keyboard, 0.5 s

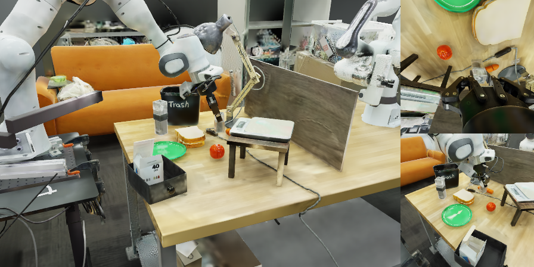R 73 450 1288, 36 93 4, -8 -1 100, 38. Camera 576, 0 38 93, 100 0 0

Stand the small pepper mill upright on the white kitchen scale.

> d41 r89 s55 x18
